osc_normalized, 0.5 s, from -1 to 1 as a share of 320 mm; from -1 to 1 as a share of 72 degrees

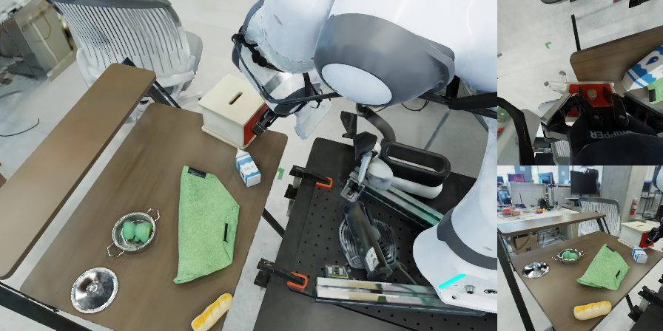R 496 -230 52, 41 -8 -91, 20 98 0, 53. Camera 268 421 794, 23 -55 -80, -93 -38 0

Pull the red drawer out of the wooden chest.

[0.001, 0.000, 0.000, -0.001, 0.001, 0.000, 0.99]
